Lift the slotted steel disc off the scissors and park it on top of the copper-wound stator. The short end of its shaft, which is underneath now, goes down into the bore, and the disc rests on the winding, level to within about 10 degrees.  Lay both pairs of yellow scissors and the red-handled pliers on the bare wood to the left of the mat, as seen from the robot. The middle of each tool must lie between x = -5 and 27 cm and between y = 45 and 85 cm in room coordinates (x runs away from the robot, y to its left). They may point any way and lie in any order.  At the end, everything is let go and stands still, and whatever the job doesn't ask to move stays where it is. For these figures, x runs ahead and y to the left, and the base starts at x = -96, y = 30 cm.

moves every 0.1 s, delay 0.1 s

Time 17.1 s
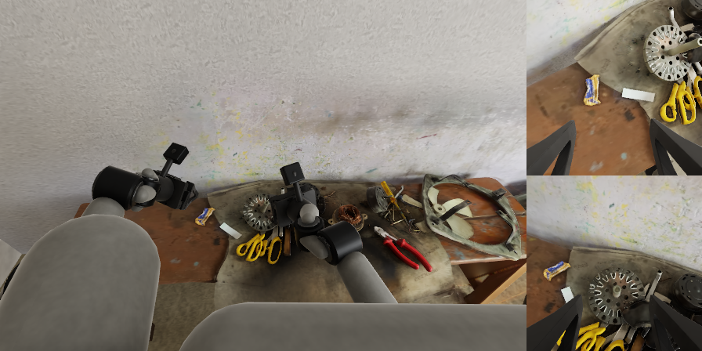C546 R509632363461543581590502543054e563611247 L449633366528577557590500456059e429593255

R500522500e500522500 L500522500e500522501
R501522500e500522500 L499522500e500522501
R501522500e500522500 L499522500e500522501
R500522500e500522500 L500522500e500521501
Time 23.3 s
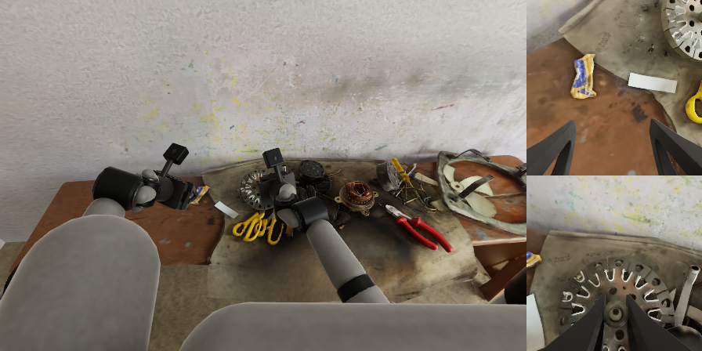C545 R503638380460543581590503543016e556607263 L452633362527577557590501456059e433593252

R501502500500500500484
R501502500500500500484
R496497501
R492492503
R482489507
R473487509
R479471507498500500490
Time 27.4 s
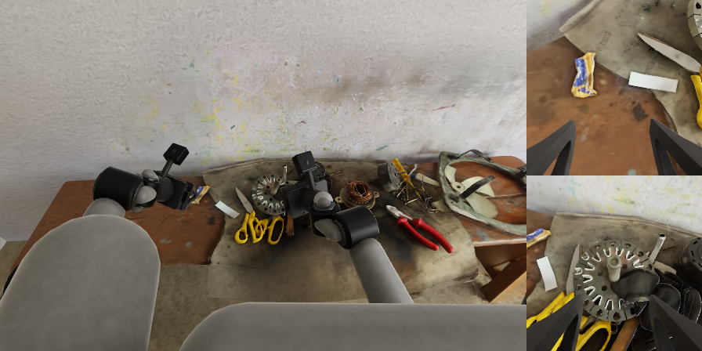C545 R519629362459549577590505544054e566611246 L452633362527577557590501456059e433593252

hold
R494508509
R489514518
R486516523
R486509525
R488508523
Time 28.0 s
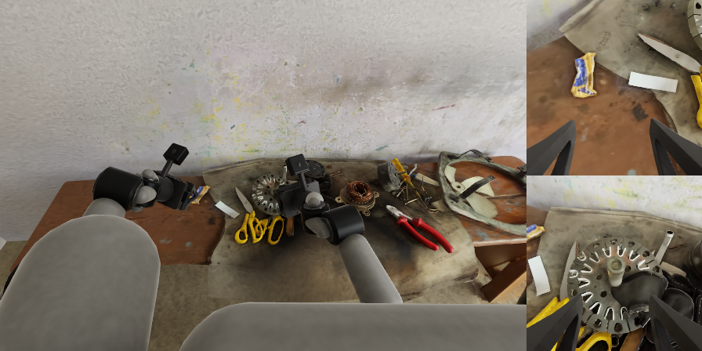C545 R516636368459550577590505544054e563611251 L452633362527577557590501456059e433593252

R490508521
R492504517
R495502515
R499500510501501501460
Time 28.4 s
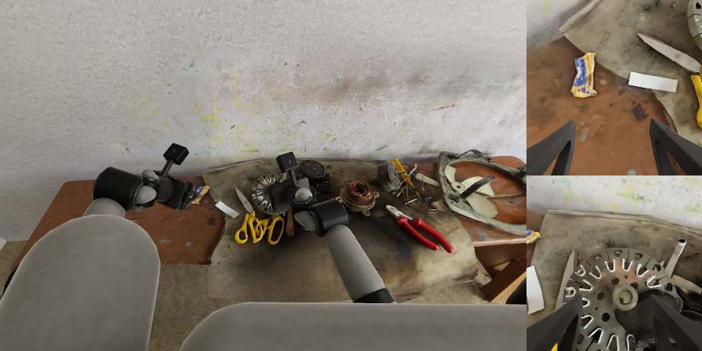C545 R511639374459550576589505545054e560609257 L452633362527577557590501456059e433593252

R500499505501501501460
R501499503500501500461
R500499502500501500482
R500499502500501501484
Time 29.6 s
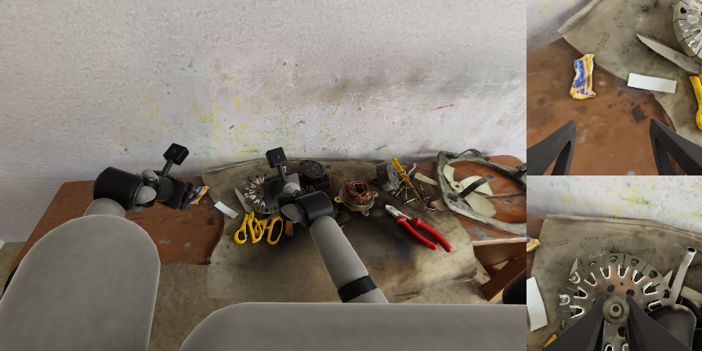C545 R504639377461552576590505544016e555608262 L452633362527577557590501456059e433593252

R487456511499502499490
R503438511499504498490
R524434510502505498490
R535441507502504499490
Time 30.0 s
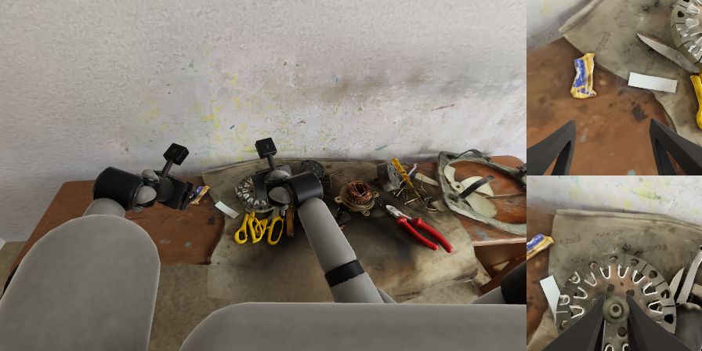C545 R502631376465562570591505541016e551606266 L452633362527577557590501456059e433593252

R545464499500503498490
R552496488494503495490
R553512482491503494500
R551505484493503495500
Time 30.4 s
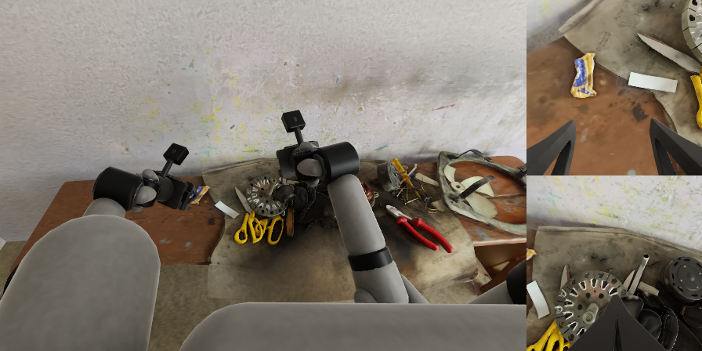C545 R520617375471564572594502535000e557605268 L452633362527577557590501456059e433593252

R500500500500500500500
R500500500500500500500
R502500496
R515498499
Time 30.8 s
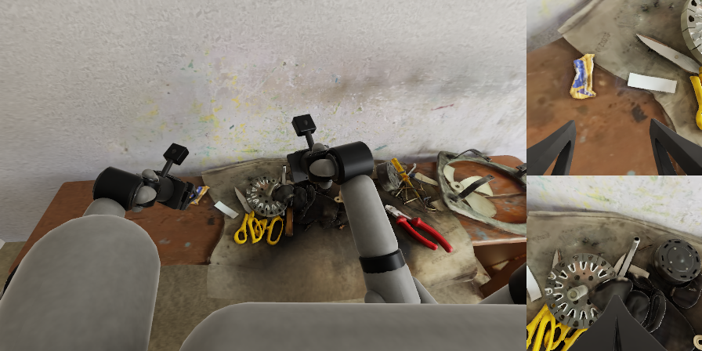C545 R525617373473567569594503534000e560606267 L452633362527577557590501456059e433593252

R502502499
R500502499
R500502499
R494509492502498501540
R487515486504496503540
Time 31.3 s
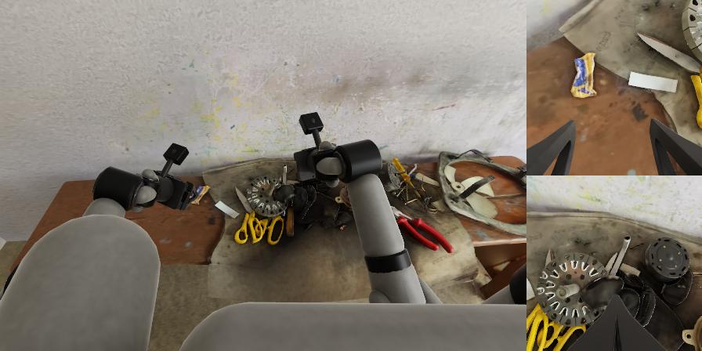C545 R527617373474566570594502533005e561606266 L452633362527577557590501456059e433593252

R482525477505495505540
R481528475507495506524
R482526476506495506511
R486523480504496504500
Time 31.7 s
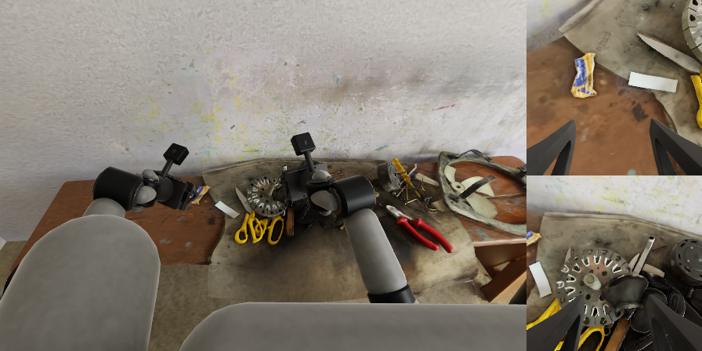C545 R520624366464557574591505540052e563610254 L452633362527577557590501456059e433593252

R491514487503497503500
R493510491502498502500
R497506495
R499504497
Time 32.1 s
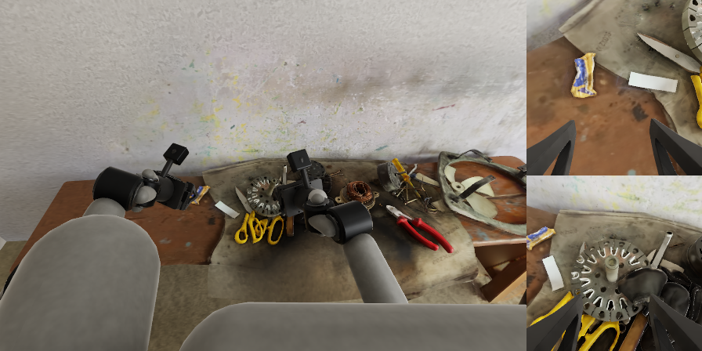C545 R516629361459552575590507544054e564611247 L452633362527577557590501456059e433593252

hold
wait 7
R494507509
R489513518500500501500
R487514523500501502500
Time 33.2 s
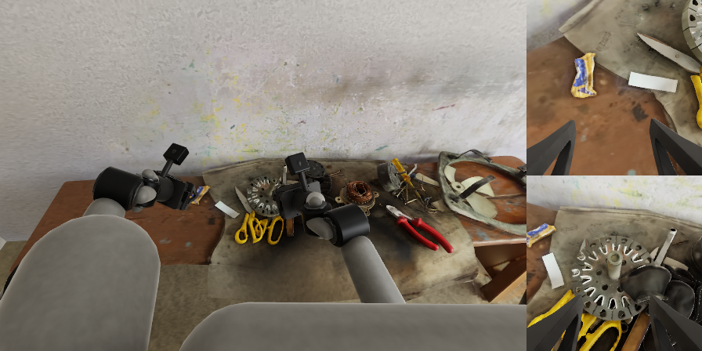C545 R515632362459553575590507544054e563611248 L452633362527577557590501456059e433593252

R487508526502501503500
R489508524
R490509520
R492506516
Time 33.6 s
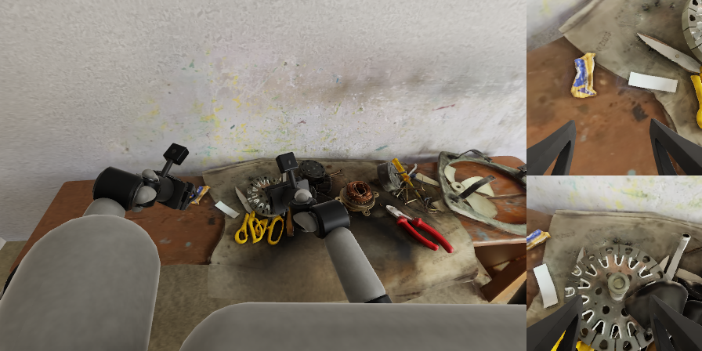C545 R510638370458551575590509544054e559610254 L452633362527577557590501456059e433593252

R494503514
R497500509500500500460
R499498505500500500460
R500498503500500500461
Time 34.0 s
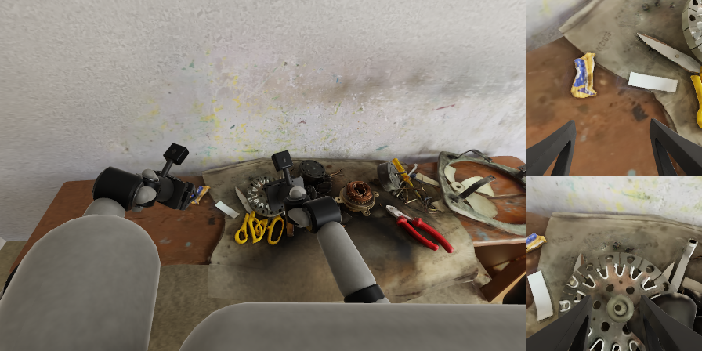C545 R508639374458551575590509544029e557609258 L452633362527577557590501456059e433593252

R500499502500500500482
R499499502500500500485
R499499502500500500485
R500499501500500500485
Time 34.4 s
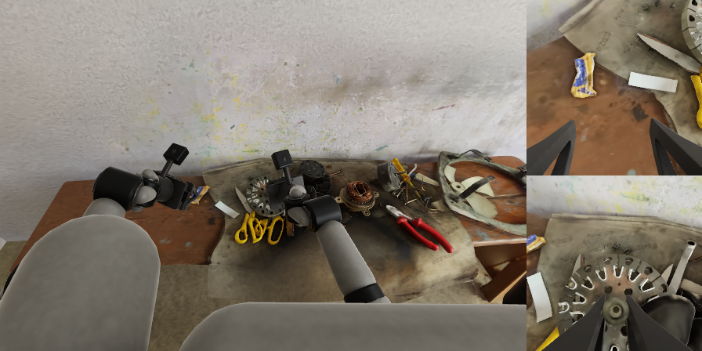C545 R508639375459551575590508544016e557609258 L452633362527577557590501456059e433593252

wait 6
R499504501
R498507501
R499506501
R500509500
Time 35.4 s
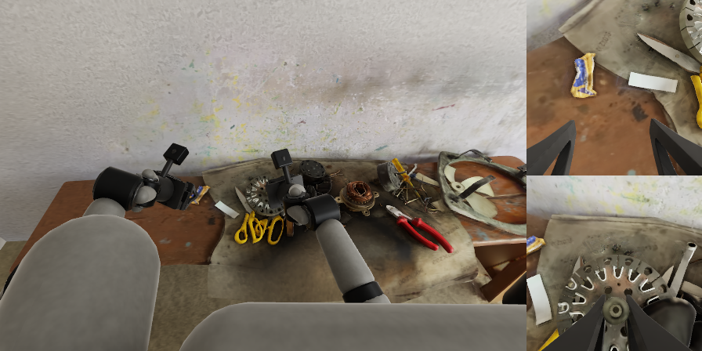C545 R507639375458551576590508544016e556609259 L452633362527577557590501456059e433593252

R499512500
R500512498
R501513497
R501515497
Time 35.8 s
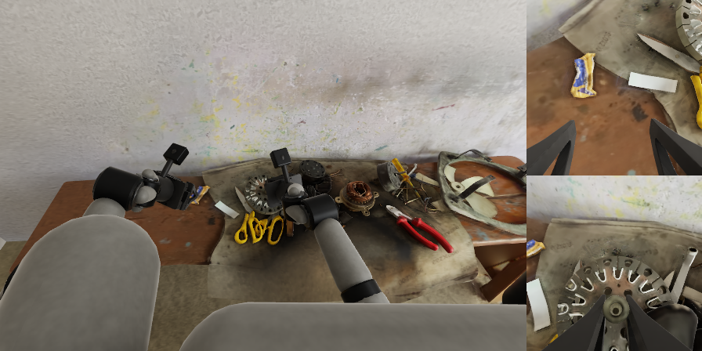C545 R507639377458549576590508544016e556608260 L452633362527577557590501456059e433593252

R501516497
R501514496
R502514495
R502514494
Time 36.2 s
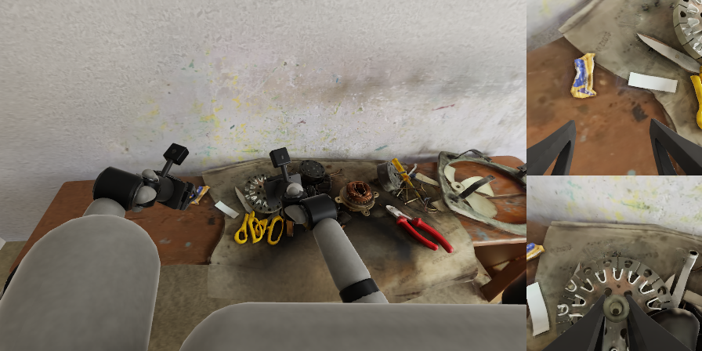C545 R506639378458548577590508544016e555608260 L452633362527577557590501456059e433593252

R502514494
R502513494
R502514494
R502513494
R503508493
R504503492
R505500492
R504498493
R502500495499500500514
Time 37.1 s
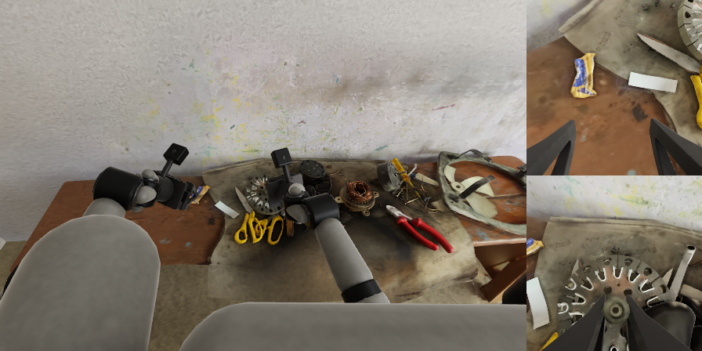C545 R508639376459551576590508543016e556609260 L452633362527577557590501456059e433593252

R500500497500500500512
R500500498501500500510
hold
hold
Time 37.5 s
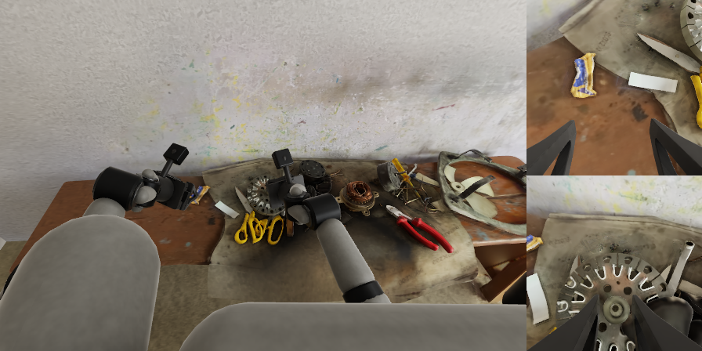C545 R508639375459551575590508543026e556609259 L452633362527577557590501456059e433593252

hold
R497506502
R495514504
R496518504
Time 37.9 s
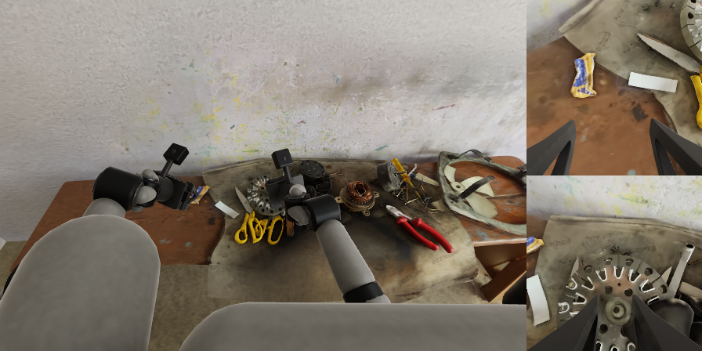C545 R507640376458550576589508544026e556609259 L452633362527577557590501456059e433593252

R497513505
R500505505501500501473
R501500504501500501473
R499499502500500501484
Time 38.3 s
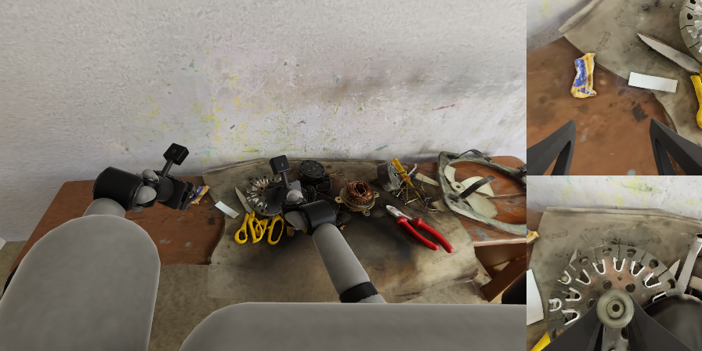C545 R506645376458551575590509544016e555608260 L452633362527577557590501456059e433593252

R499499502500500500484
R499499502500500500484
R499498503
R499499503
R499498503499500498490
R498496503497500496490
R498494504496500495490
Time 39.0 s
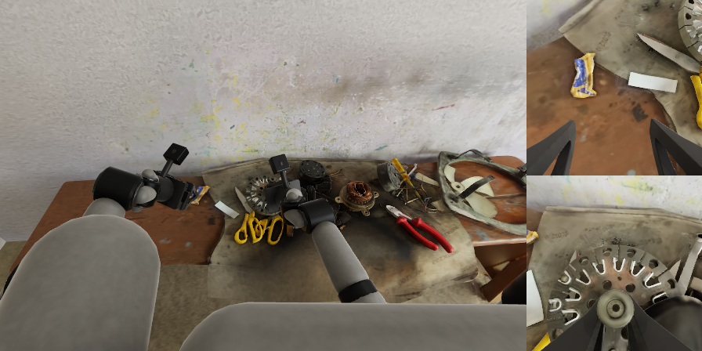C545 R506645377459553574590509544016e555608261 L452633362527577557590501456059e433593252

R496494503496500495490
R496494502496500495490
R496493503497500496490
R497492505497500496490
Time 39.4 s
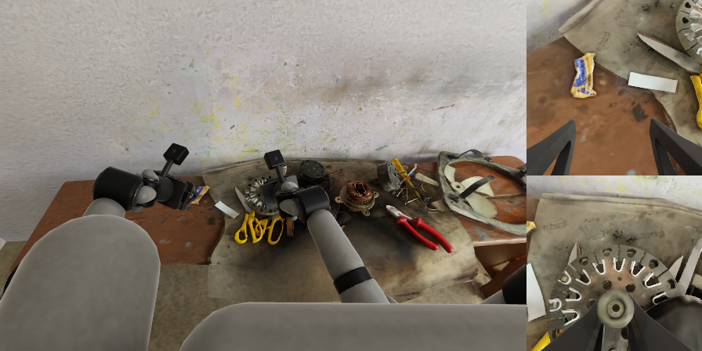C545 R505645377462561569590506544016e554606265 L452633362527577557590501456059e433593252

R497491505497500495490
R496489505497500495490
R496488506498500495490
R496487507499500496490
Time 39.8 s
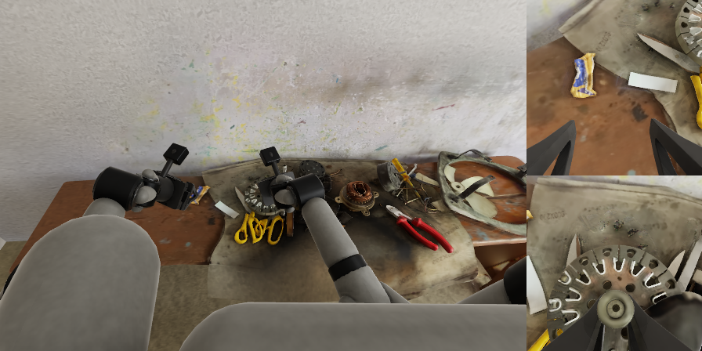C545 R504645376466569563590504544016e552604269 L452633362527577557590501456059e433593252

R496486508500501497490
R497486508
R497486508503500500490
R497486508504500500490
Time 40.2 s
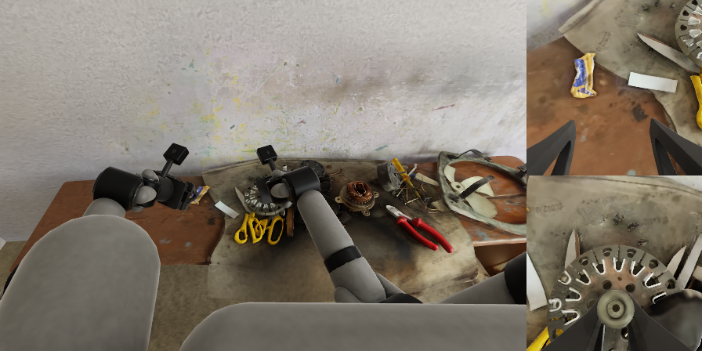C545 R504645376469574560590502544016e551603272 L452633362527577557590501456059e433593252

R497486508504500500490
R497486508504500500490
R497488507503500500490
R498490506
R498493504
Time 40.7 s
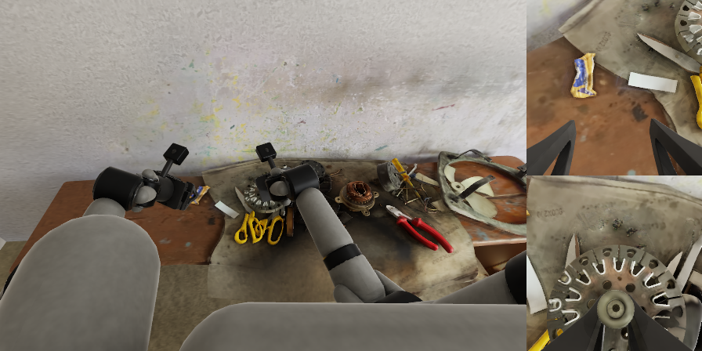C545 R504643377469573561590501544016e551603273 L452633362527577557590501456059e433593252

R500497502
hold
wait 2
R500499500
R500497500
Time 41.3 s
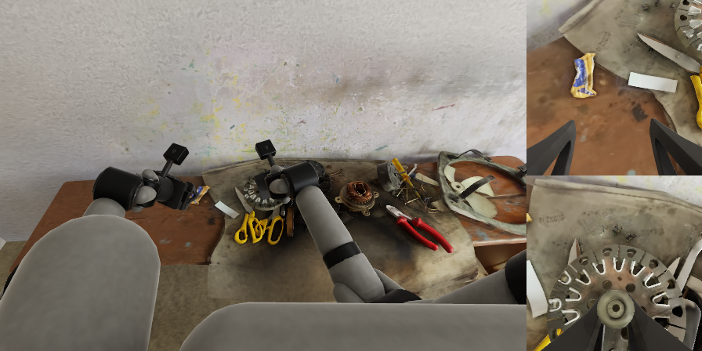C545 R503641378469572562590501544016e551602273 L452633362527577557590501456059e433593252

R500493500
R501490499
R501486500
R501485500
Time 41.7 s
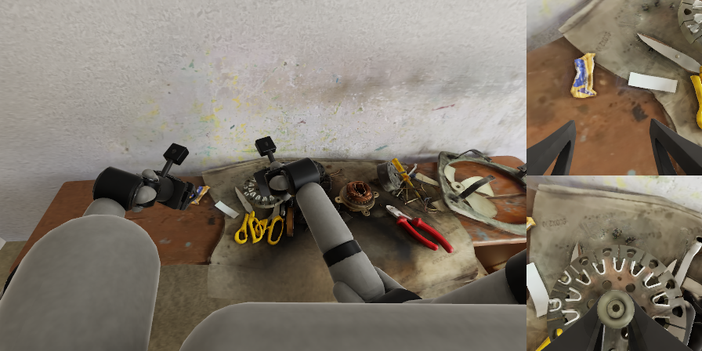C545 R504638378469572562590501544016e551602273 L452633362527577557590501456059e433593252

R502484499
R502484498
R503485498
R504486498
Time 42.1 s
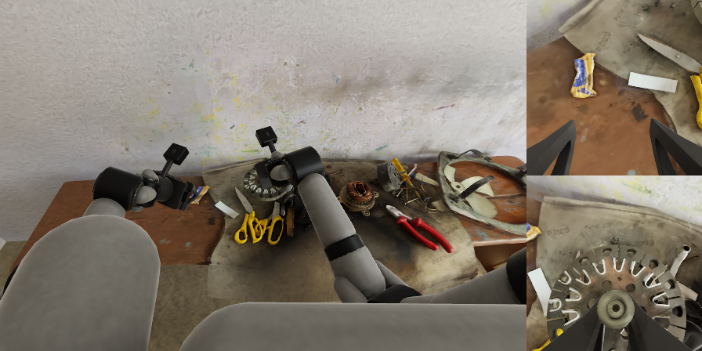C545 R504630378470571563590500543016e551601274 L452633362527577557590501456059e433593252

R504489498
R504491497
R503495497
R502499497
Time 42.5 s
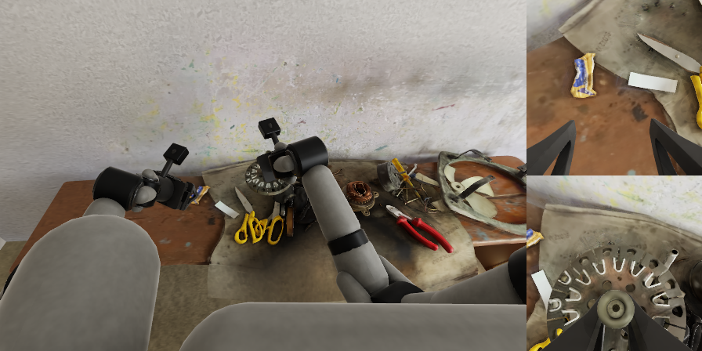C545 R506624378470571564590499543016e552601275 L452633362527577557590501456059e433593252

R501502497
R500503498
R499504498
R499504498
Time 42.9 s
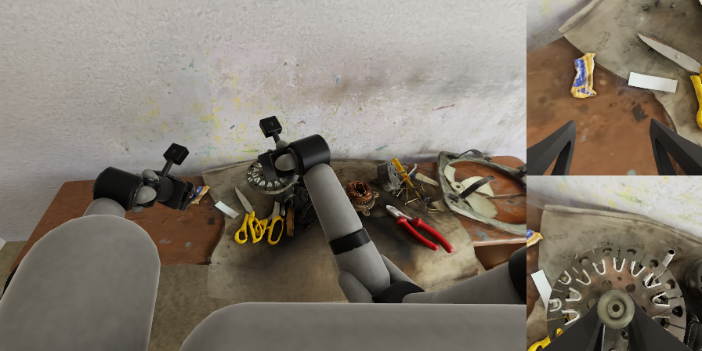C545 R507623378471571564590499543016e552601275 L452633362527577557590501456059e433593252

R499504498
R499504498
R500504498
R501503499
R500503499
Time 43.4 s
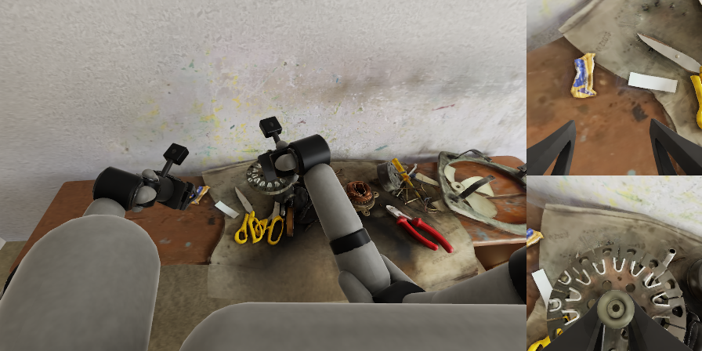C545 R507624378470572563590499543016e552601275 L452633362527577557590501456059e433593252

R500502500
hold
R504502498
R509502497500501500490
R518501495500502500490
R524501492500503501490
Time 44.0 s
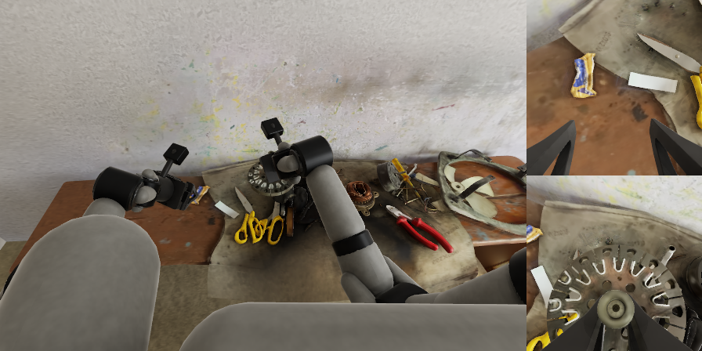C545 R509624377470572563590500543016e554602274 L452633362527577557590501456059e433593252

R533503489500504500490
R536505487500504500490
R538506485499504500490
R539504485499504500490
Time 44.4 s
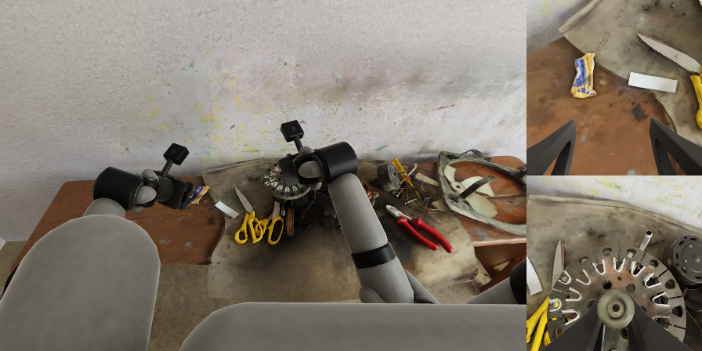C545 R521623373473571565592500539016e560605269 L452633362527577557590501456059e433593252

R538504486500504499490
R537504486500504499490
R533504487499503500490
R529504488
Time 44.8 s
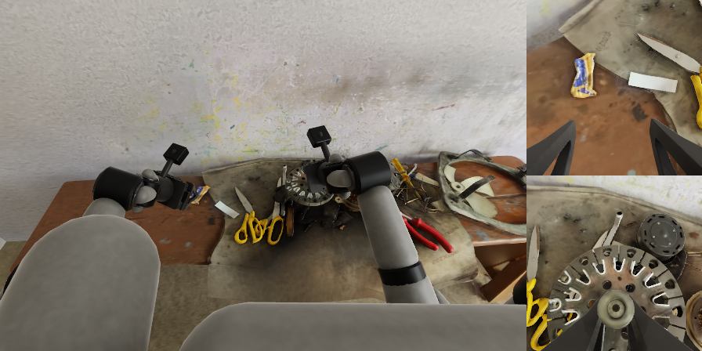C545 R536624368476571566594500534016e567607262 L452633362527577557590501456059e433593252

R520503492500502500490
R514503494
R507502496e508501497
R505501498e507500499
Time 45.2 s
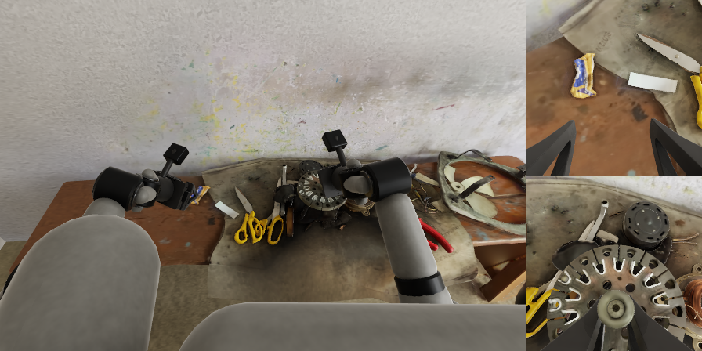C545 R542624365476572566595501532016e570608259 L452633362527577557590501456059e433593252

R504500500
R505499502
R505500502
R505500501
R504500501
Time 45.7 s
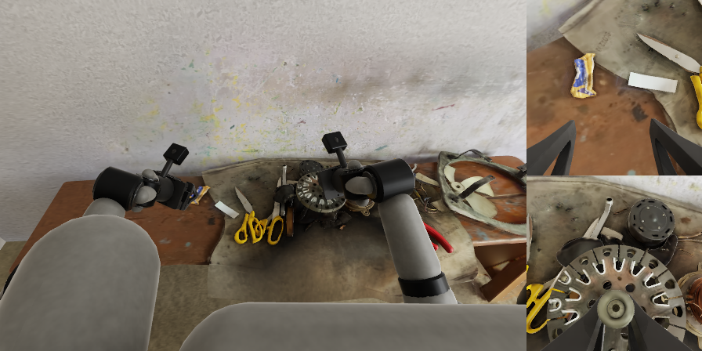C545 R542625364475572565594503533016e571608259 L452633362527577557590501456059e433593252

R503500501
hold
hold
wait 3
R509500504 L510505502498495499479
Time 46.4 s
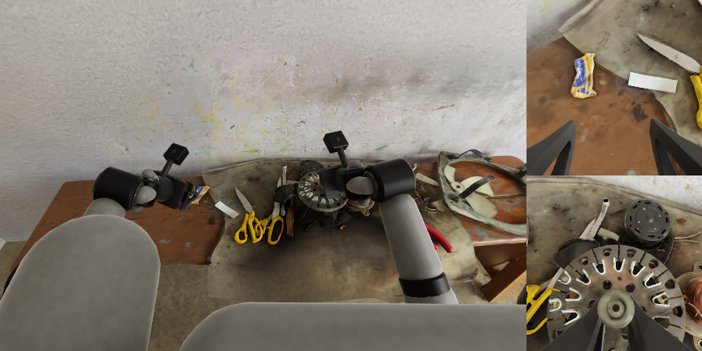C545 R542624364476572566595502533016e572608259 L452633362527577557590501456059e435594252

R517500507500502500490 L521508505496490498479
R525500512 L538514508494485495489
R526501513499501500490 L543511515495480494500
R530502514499502500490 L550513515494479492500
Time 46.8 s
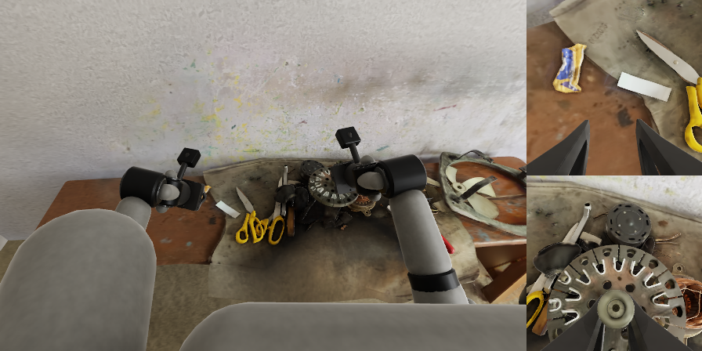C545 R552623368480571567596500529016e574607260 L461638363519581556596496473036e446600257

R530502514499502500490 L551514515494479492500
R529501514499502501490 L548513514494480493500
R530501514499502501490 L547512512494481493500
R528501514e517491509 L539510509495484494500
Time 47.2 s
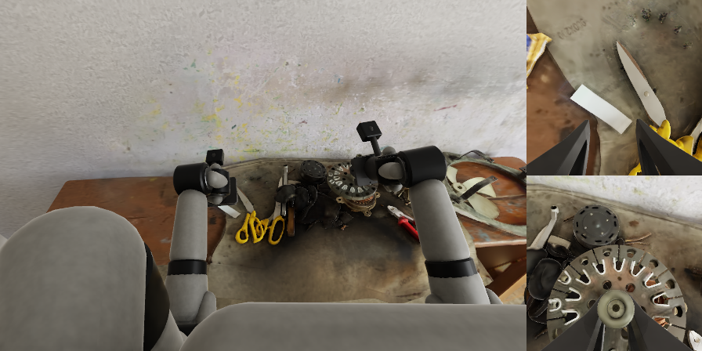C545 R565623373483572568597500524016e579605263 L478644368509584553599487504036e475607266

R526501513500501500490e517491509 L533510507496488494500
R519506509 L522508504497491496500
R514511507499501500490 L515506502498494498500e533493505
R505516502 L507503501499497499500e524495503
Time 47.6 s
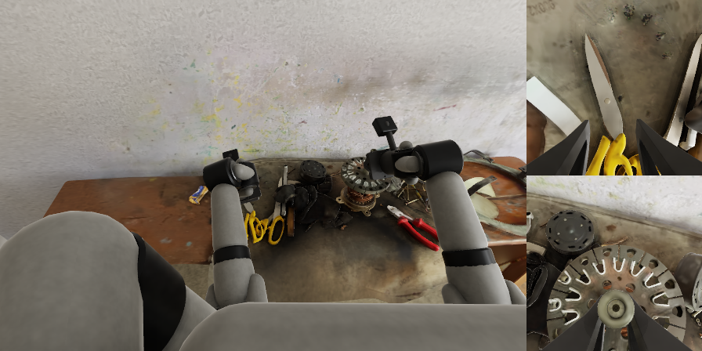C545 R575624378485571569597499522016e584602265 L489647371506587549596483520036e493605270

R501518500 L506502501
R500519500 L503501501
R499522498
R497523497
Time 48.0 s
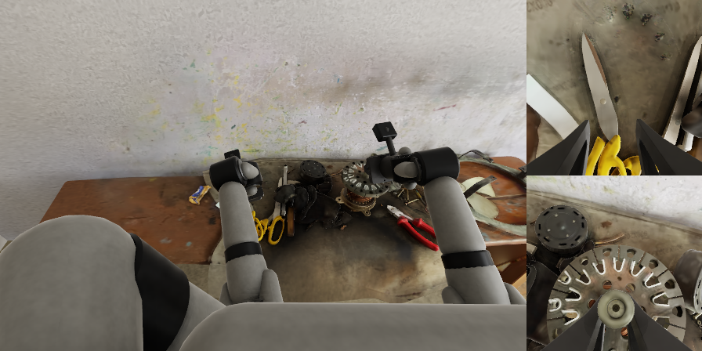C545 R576629379485571569598499522016e584602265 L490648371506587549596482521036e498603271

R497522498 Le510498500
R497518499 Le511498500
R498516499 L502501499
R498510499
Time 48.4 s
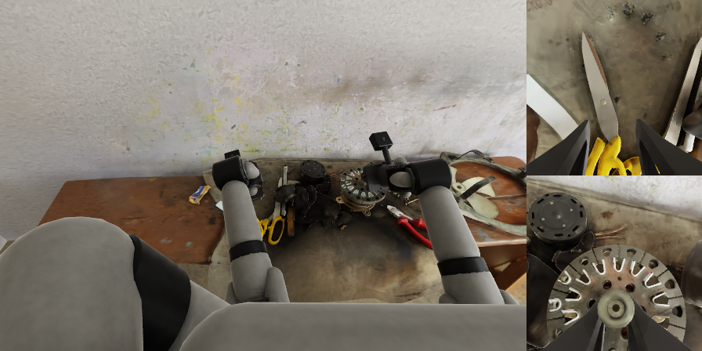C545 R576636378484571568597500522016e583603263 L491648371506587549596481522036e500603271

R498506499
R497506498
R498506498
R498505498
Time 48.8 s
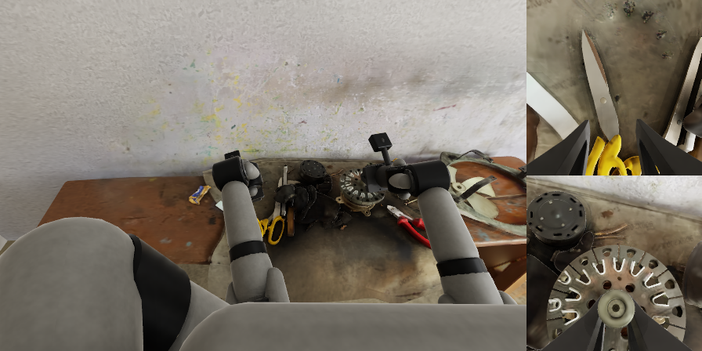C545 R576636379484571568597500522016e583603263 L491649371506587548596482522036e500603271

R498506498
R498506498
R499505498
R500505498
